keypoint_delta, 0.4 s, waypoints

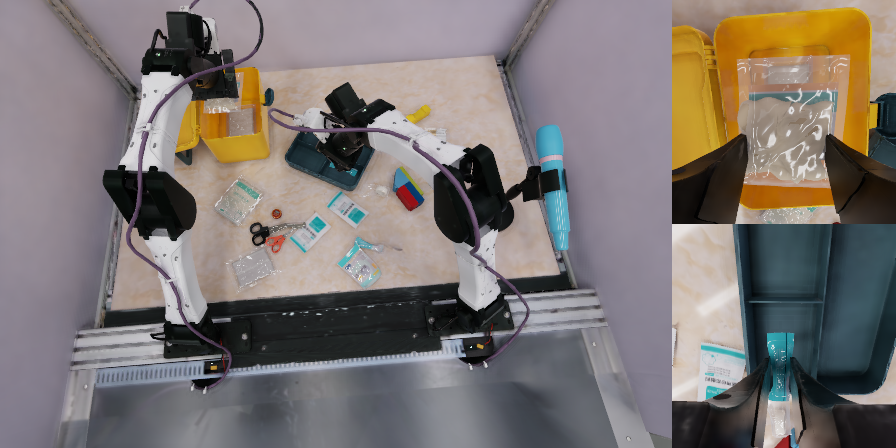R -3 774 442, -43 88 19, 43 2 90, 20. L -295 671 584, -4 77 63, 100 0 7, 66. Camera 840, -1 94 34, 100 2 0

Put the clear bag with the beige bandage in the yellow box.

R507503505505497521488496485 L511499516452483516534484517
